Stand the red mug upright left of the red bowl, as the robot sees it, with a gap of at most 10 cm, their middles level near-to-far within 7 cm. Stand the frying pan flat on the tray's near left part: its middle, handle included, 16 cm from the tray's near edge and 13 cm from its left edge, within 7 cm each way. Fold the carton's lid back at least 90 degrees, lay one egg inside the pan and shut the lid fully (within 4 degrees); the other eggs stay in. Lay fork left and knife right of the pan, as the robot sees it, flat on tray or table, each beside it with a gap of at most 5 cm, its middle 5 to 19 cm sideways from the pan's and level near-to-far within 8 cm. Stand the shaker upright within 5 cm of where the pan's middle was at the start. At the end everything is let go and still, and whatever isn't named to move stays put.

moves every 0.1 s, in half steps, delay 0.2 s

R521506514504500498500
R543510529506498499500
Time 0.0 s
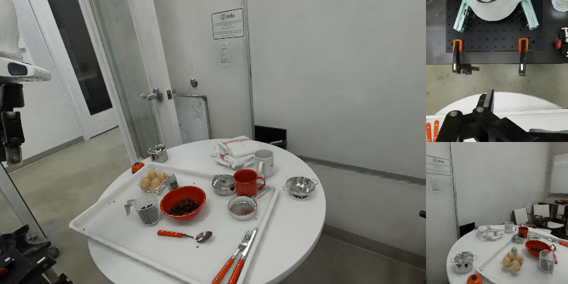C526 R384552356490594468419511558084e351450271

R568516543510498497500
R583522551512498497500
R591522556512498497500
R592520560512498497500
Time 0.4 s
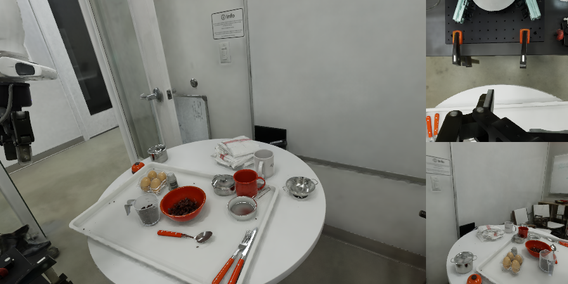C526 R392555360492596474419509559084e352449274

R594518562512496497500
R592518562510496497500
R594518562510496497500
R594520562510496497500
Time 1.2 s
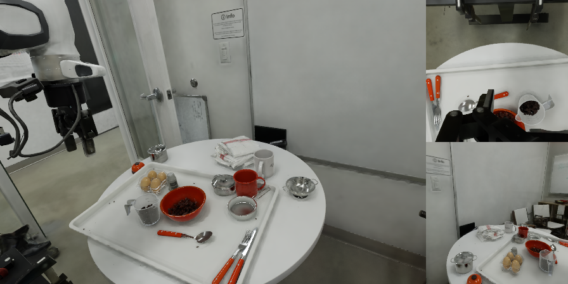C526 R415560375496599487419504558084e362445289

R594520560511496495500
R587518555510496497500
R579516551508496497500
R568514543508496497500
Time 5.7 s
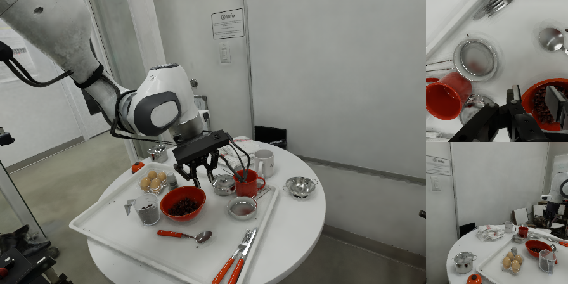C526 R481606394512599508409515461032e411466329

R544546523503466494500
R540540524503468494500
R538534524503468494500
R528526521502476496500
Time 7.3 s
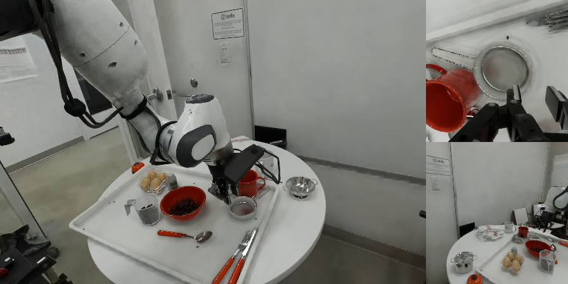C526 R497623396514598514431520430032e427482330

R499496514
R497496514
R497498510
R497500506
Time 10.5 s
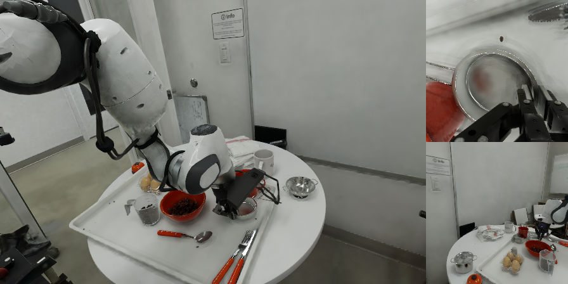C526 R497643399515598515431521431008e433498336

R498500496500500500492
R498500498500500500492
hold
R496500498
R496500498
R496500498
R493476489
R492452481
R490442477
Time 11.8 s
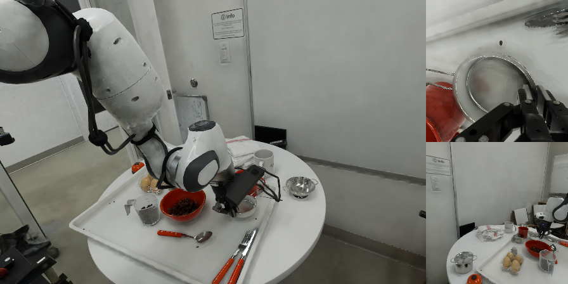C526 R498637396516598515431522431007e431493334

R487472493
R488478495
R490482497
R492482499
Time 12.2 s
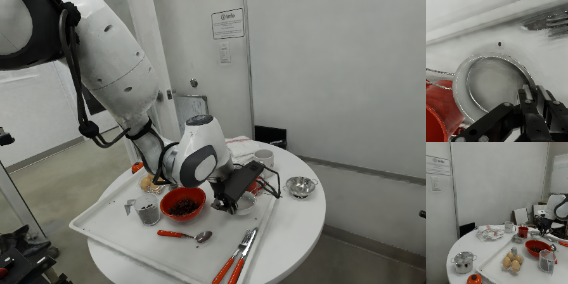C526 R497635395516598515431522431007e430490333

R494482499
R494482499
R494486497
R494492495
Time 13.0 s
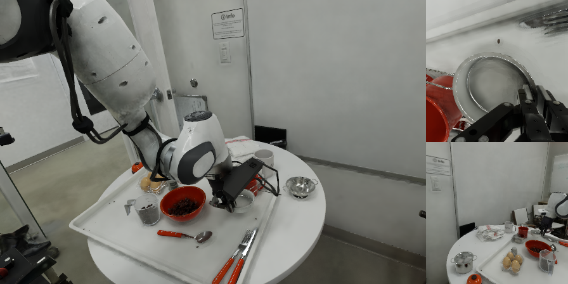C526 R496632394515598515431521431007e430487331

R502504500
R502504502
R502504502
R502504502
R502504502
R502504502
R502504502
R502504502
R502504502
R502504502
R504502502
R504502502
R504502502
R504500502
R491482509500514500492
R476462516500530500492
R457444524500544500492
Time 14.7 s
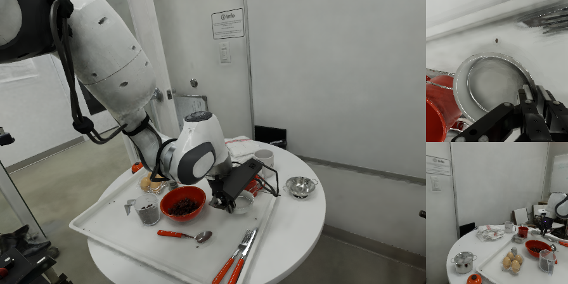C526 R495632395515598515430521431007e429487332

R439428526500552500492
R423420522498554502492
R414420517498554502492
R412428511498552502492
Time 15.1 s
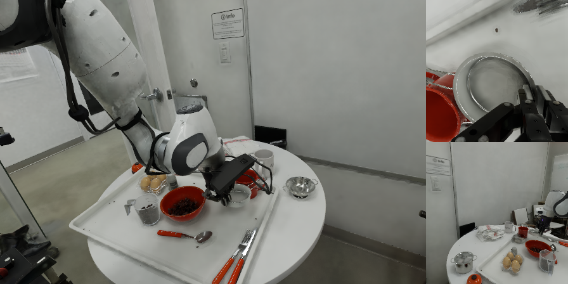C526 R490627401518598512418522447007e422483337

R411438507500550502492
R424452500500554502492
R434464495500558502492
R442470494500560502492
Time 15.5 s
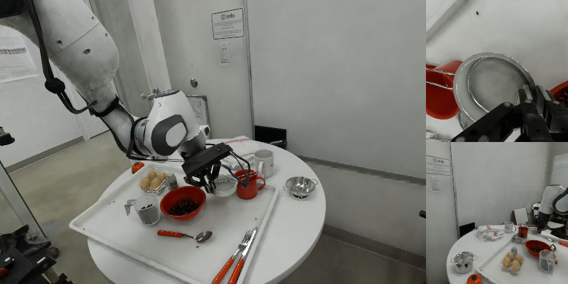C526 R477619407521598506407522471007e409476344

R444474496500562502492
R438478501500562502492
R431480507500562502492
R422482514502562502492
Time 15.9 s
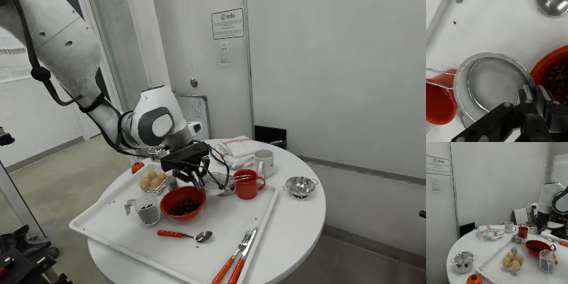C526 R471617410522598501403522494007e402475348

R416482517502562502492
R415484519502562502492
R415484519500562502492
R417484521500562502492
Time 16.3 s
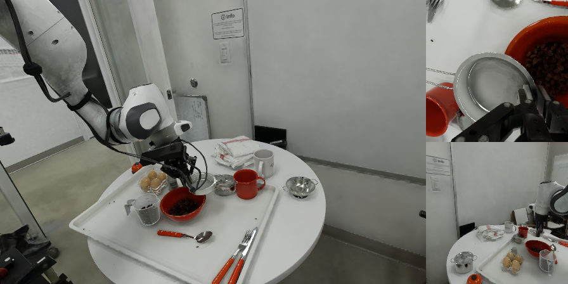C526 R457617415521598494406522525007e392474352

R421484524500562502492
R423486526502564500492
R423488526500564500492
R423492528500562500492
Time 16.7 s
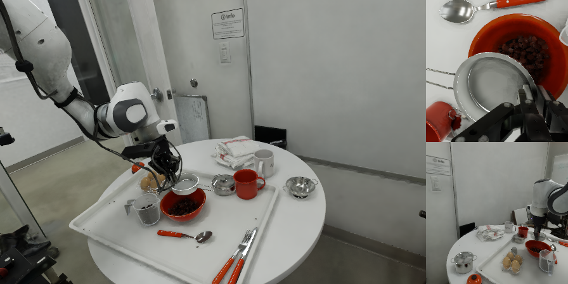C526 R445616420518598489417521551007e384474355

R424496530500562502492
R426500530500562502492
R428502531500562500492
R428502533498562500492
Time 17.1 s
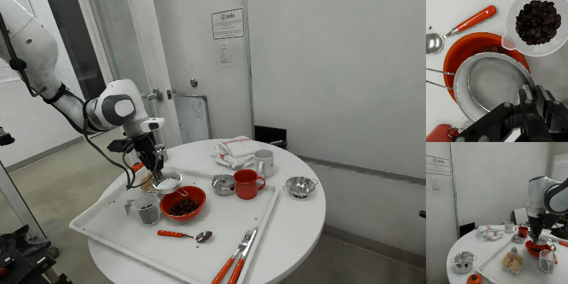C526 R433614425514598485432521571007e379474356

R426502532498562500492
R426502534498562500492
R426502534498562500492
R430502533498562502492
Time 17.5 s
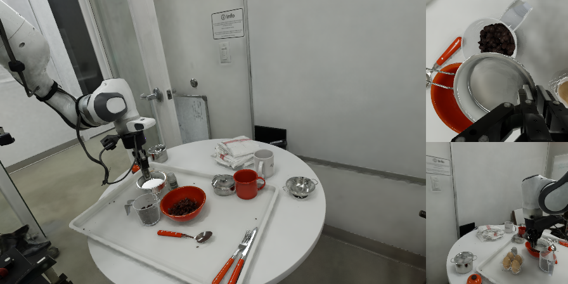C526 R421614430510598482455521587007e374476358

R436502531498562502492
R441504530498558502492
R441508528498554500492
R434514531498554500492
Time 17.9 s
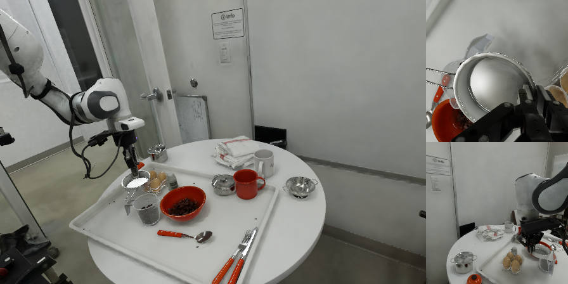C526 R410615436504598480482521596007e370479360

R426518534498554500492
R428534533498554502492
R434546531498554502492
R458568520498540502492
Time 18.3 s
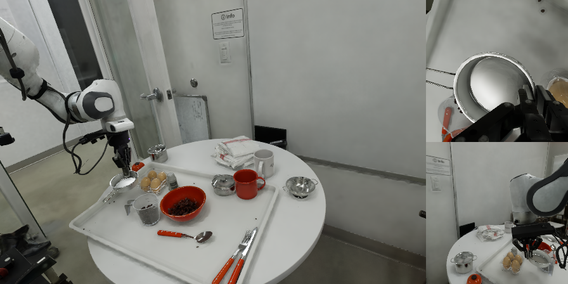C526 R398617441499598480509520598007e366483363

R475584511498526502492
R487590509500516504492
R495574510502510502492
R499564514504508502492
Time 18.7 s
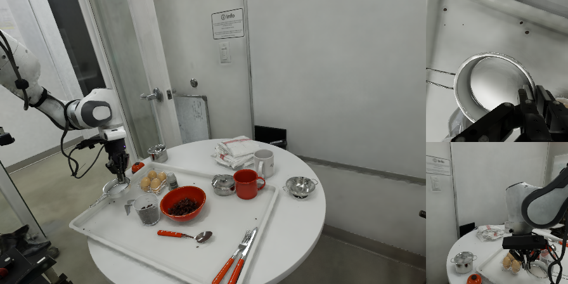C526 R394628442497597478519522596007e364490367

R501552514504508502492
R498544516506508505492
R499538514506508505492
R499534512506508505492
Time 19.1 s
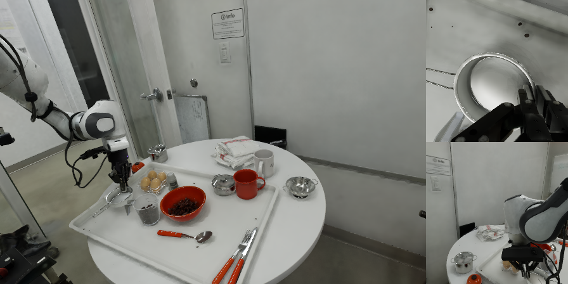C526 R394636442498597477519523595007e364495370

R499528512506508505492
R497526512506508505492
R497524512506508503492
R497522510506506503492
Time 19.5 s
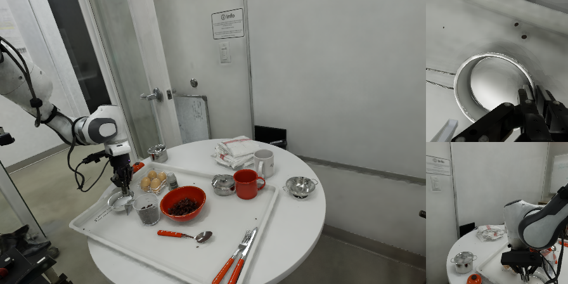C526 R394640442497597477520523595007e365498371

R497522510504506502492
R497518510504508504492
R499512510504508504492
R499508510506508505492
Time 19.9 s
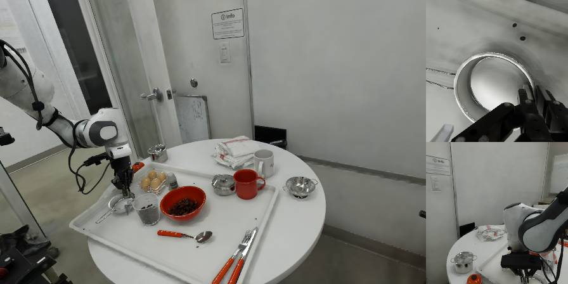C526 R394642442498597477519523595007e365500371

R499506508504508504492
R497504508504508504523
R495504508504508504523
R497504506504506502522
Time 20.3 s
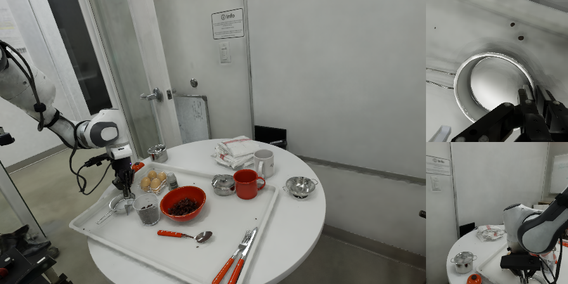C526 R394642443497597478521522595012e366501372

R500504504504504500513
hold
hold
hold
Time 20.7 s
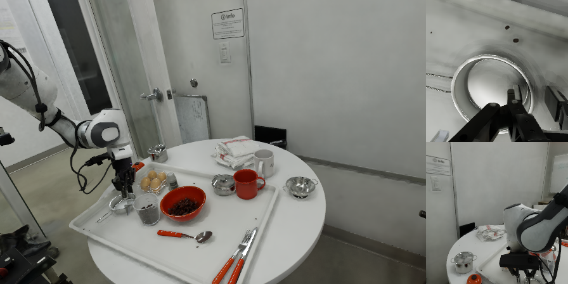C526 R394643444495598480522521595030e366501372

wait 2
R500498496
R498498496
R498498496
R498498496
R498498498
R498496498
R498496498
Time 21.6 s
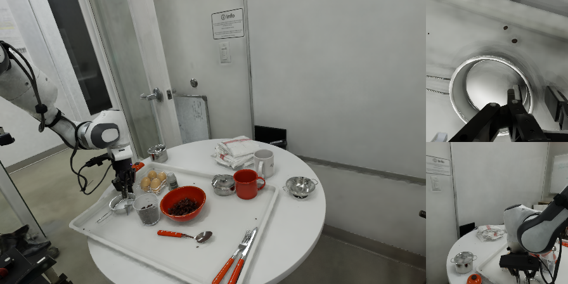C526 R393643443496598480523521595030e366501372

R498496498
R500496498
R500496498
R502496498
R502496498
R502496500
R502496500
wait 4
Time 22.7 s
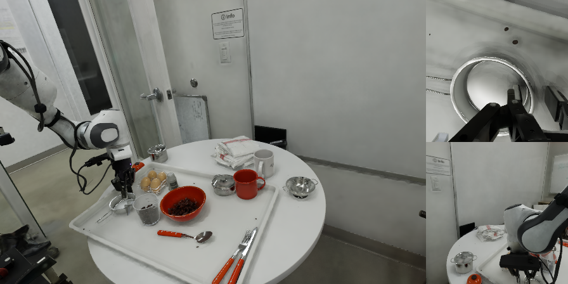C526 R393643443495598480523520595030e366500371

R502474498
R502448500
R508408501
R514376498
R542368498502500500500
R568372499504500498500
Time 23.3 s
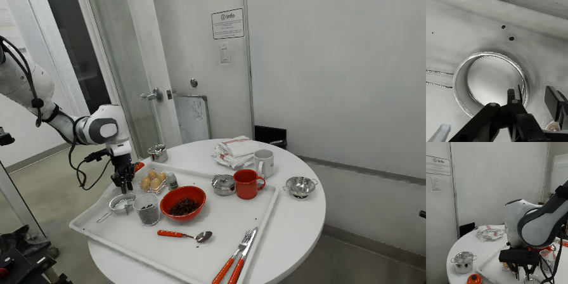C526 R395634446496598482523518596030e366495369

R587410497506500499538
R593444496506498499538
R593472498506498499535
R594494504506496497526
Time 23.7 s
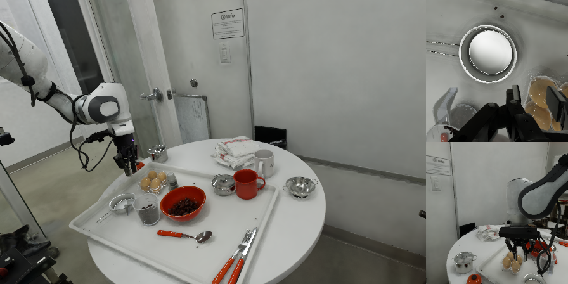C526 R406617448497599488526512596042e369486365

R593504512508496497517
R594508522511496495508
R590514528510496497500
R579520531508496497500
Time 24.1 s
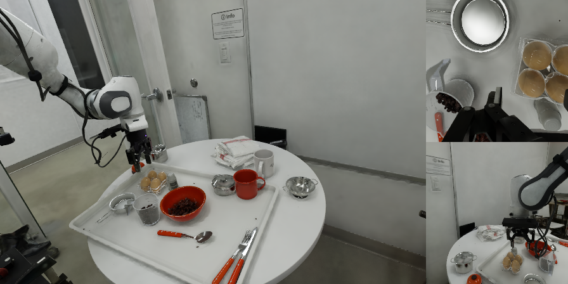C526 R422615447498600493527508596068e376485364

R567526533508496499500
R553528536508496499500
R542528537506496499500
R533526534506496501500
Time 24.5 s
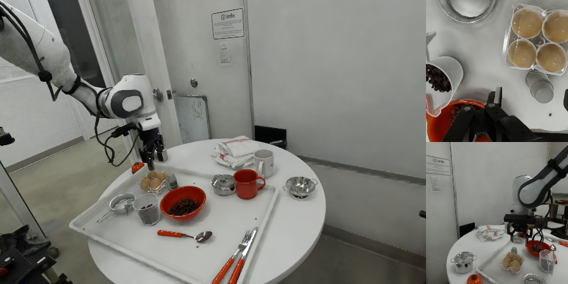C526 R432616448499600495528505596068e379486364

R527526533506496501500
R523524531506496501500
R523524529506496501500
R523524529504496500500
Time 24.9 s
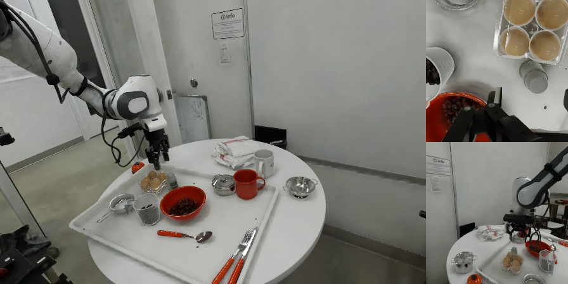C526 R436617449500600497528503596068e381488365

R523524529504496502500
R519522528504496502500
R511522525504496502500
R508520523504496502500
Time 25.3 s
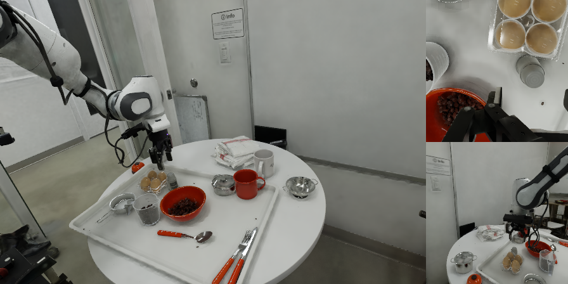C526 R439618450501600498528502596068e383490366

R504518523504496502500
R502516522504494502500
R504516523504494502500
R504516519
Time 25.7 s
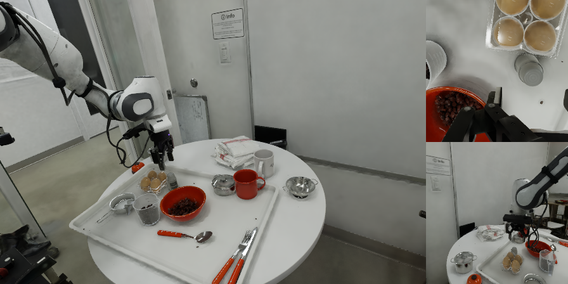C526 R439618450500600499528501596068e384491366

R506512515
R503506508
R501502506
hold
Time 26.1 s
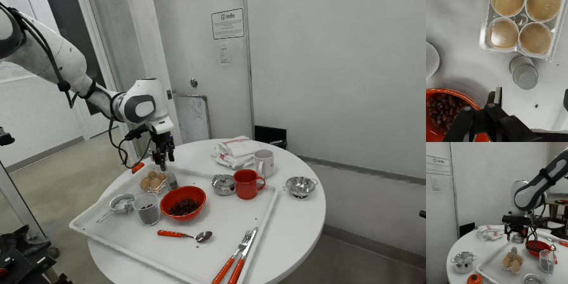C526 R440620452500600500526500597068e385493367

R498496500
R498496496
R498496496
R498498496
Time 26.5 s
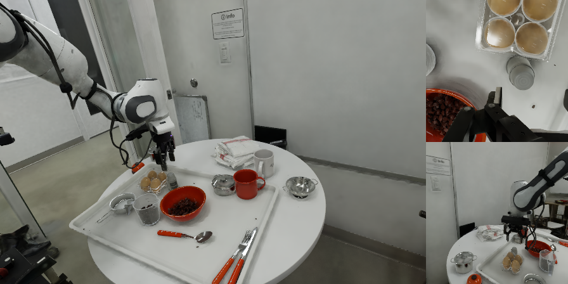C526 R440621453500600500526500597068e385494367

R498498496
R498498496
R498498496
R498498496
R498498496
R498498496
R496498496
R498498496
R498498496
R496498496
R498498496
R499522494
R498548496
R498570496
R502588502
R505582507
R509570513
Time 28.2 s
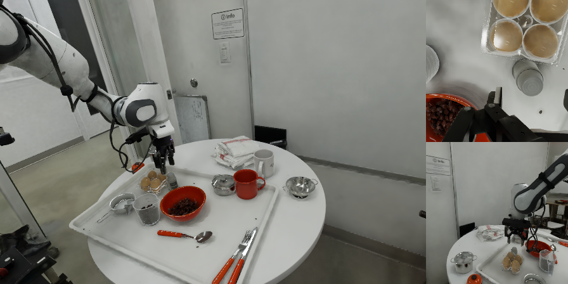C526 R438626450498600498527502596068e385496368

R510554519
R512544523
R511532525
R512524523
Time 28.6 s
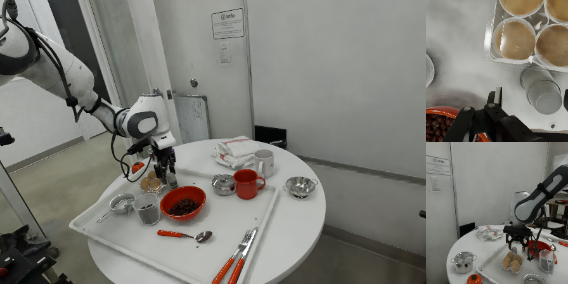C526 R438635449499600498527503596068e386500370

R512518523
R510516523
R510514523
R510516521
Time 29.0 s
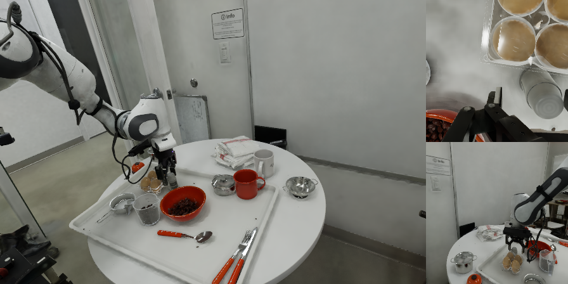C526 R438636450499600498527502596068e387502370

R508516517502500496460
R507512511502500498460
R503508506500500498460
R502500504500500500460
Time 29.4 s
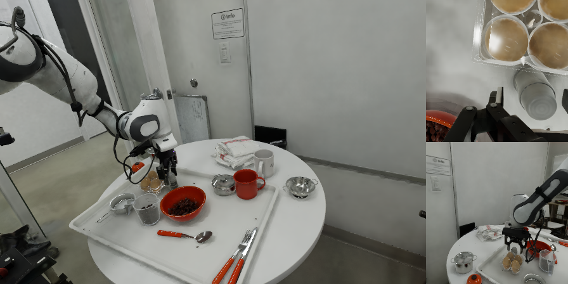C526 R439638452500600499526501596050e387504370

R500496502500500500460
R500496498500502500460
R498498496498502500460
R498498496498502500460
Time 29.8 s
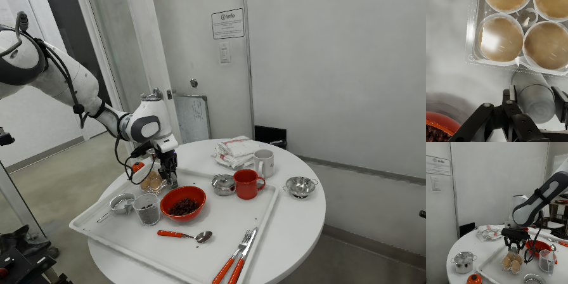C526 R440638453500600500526500597039e387505371

R498498496
R498498496
R498498496
R498498496
R503472494
R507448493
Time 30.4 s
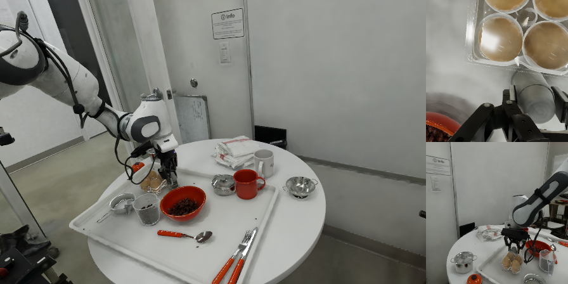C526 R440638453500600500527500596039e387504371

R509438491
R507434489
R502444482
R498454478
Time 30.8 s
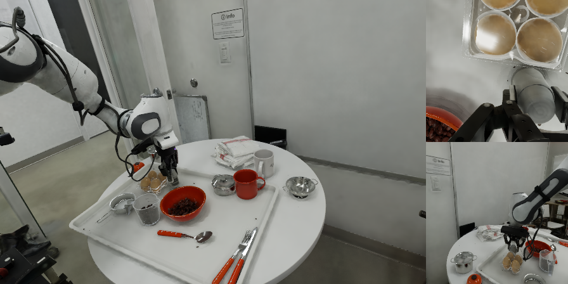C526 R441633454500600501527499596039e387503370

R497470475
R497478475494496499490
R497484475494496499490
R496486477494496499490
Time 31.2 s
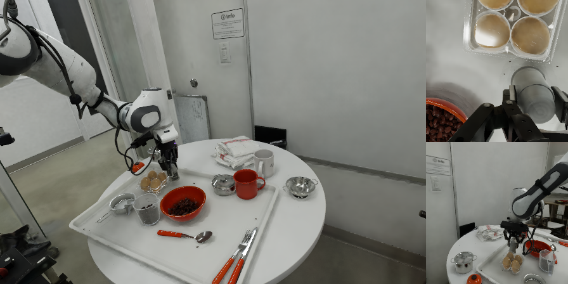C526 R442629454500600502528498596039e387500369

R496486477494496499490
R496486479494496499490
R498486482
R497488488
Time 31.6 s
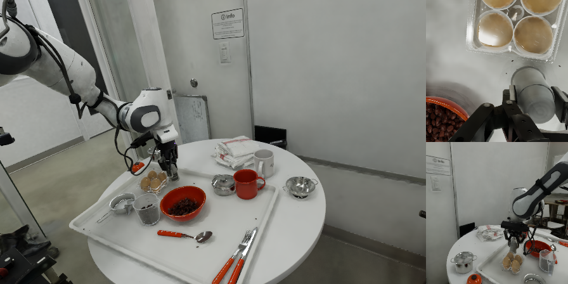C526 R442629453500600500527500596039e387499369

R497492492
R498498496
hold
R502504502
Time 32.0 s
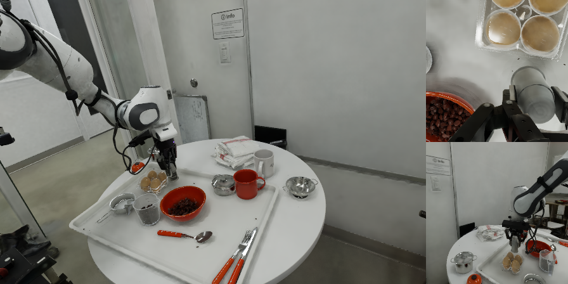C526 R441627451500600499527501596039e386497368

R504504502
R504502504
R504502504
R502502504
R502504504
R502504504
R502504504
R502502504
R502502504
R502502504
R502502504
R502502504
R502502504
R515482496502492500490
R530464487502482500490
R558440466502472500490
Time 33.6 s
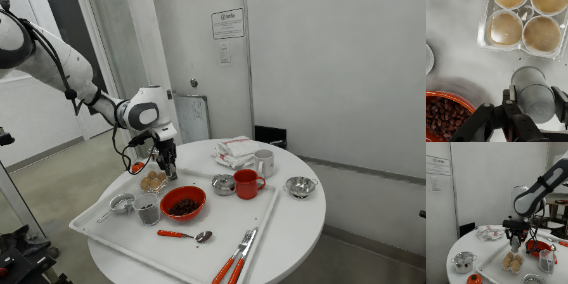C526 R441626451500600499525501597039e387496368

R580418446502464500490
R581422436500460502490
R570434429498456504490
R558456430497456506490
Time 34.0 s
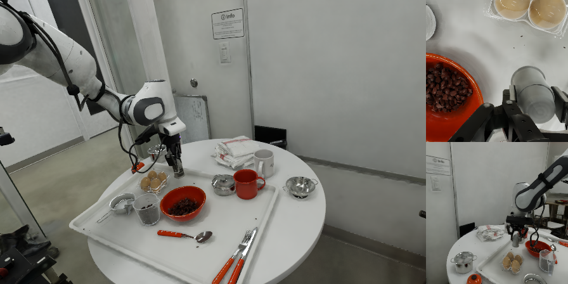C526 R454619448503600500509500600039e391493365

R549474433499456506490
R549486435499458506490
R551490435499460506490
R555490439499462506490
